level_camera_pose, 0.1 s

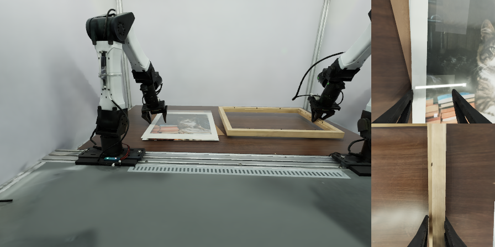R 604 266 868, 1 93 38, 100 1 -5, 26. L -133 283 897, 16 94 29, 99 -16 -3, 70. Camera 303, 0 31 95, 100 0 0
R651567467501593538600501495026 L467571474516594529599484497070

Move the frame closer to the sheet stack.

R652571464505594533600497494012 L466571474516594529599484498070
